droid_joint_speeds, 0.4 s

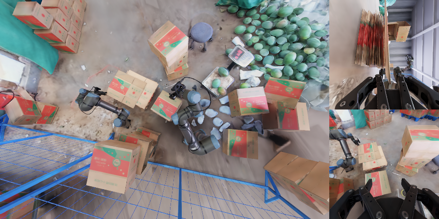R joints -50 -84 -57 -93 103 -16, 426 -209 700, 32 56 -77, 87 -50 0, 88. L joints -16 -135 -77 -147 61 89, 367 784 174, 24 -97 0, 0 0 100, 36. Camera 137 -322 1641, 12 16 -98, 23 -97 -13

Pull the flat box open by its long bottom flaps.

[0.00, 0.00, 0.00, 0.00, 0.00, 0.00, 0.00, -0.09, -0.07, 0.13, -0.06, -0.04, 0.00, 0.58]
